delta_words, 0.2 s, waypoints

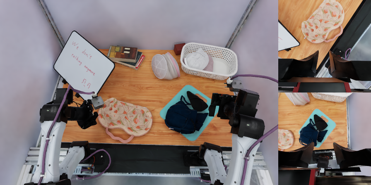R 351 705 337, 7 69 72, 100 0 -9, 76. L -221 764 313, 56 77 31, 49 -1 -87, 37. Camera 955, -1 86 51, 100 1 0

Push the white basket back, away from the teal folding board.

done
